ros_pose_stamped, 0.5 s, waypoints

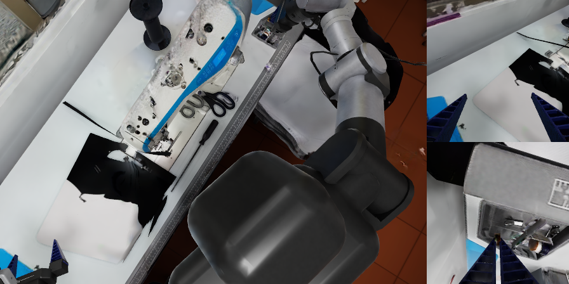R 437 -547 5, 35 1 -93, -49 86 -18, 8. L 339 414 202, 74 -33 -58, -37 -93 5, 103. Camera 137 -3 1114, 11 -10 -99, -68 -74 0
right_pose: {position: {x: 0.4365, y: -0.5466, z: 0.0050}, orientation: {x: -0.265, y: 0.947, z: -0.044, w: 0.175}}
right_gripper: {position: 0.0078}
left_pose: {position: {x: 0.3391, y: 0.4136, z: 0.2019}, orientation: {x: 0.876, y: -0.154, z: 0.444, w: 0.108}}
left_gripper: {position: 0.1034}

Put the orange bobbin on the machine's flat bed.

right_pose: {position: {x: 0.4367, y: -0.5471, z: 0.0388}, orientation: {x: -0.264, y: 0.948, z: -0.044, w: 0.174}}
right_gripper: {position: 0.0000}
